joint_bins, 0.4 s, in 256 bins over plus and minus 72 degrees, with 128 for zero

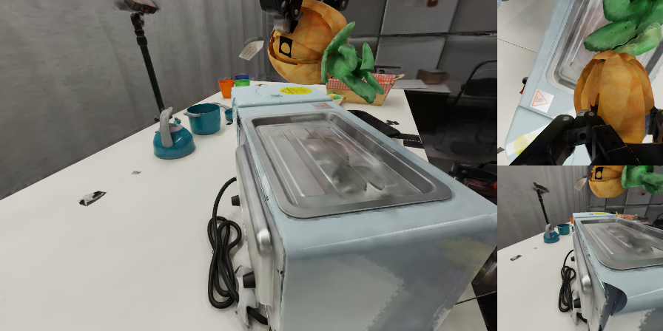R joints 102 63 -104 -126 60 99 5, 494 135 308, 4 -2 -100, 50 87 0, 42. Camera 408 450 336, 40 -76 -51, -90 -44 -4

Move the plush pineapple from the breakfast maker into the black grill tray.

123 126 126 124 126 130 122 9
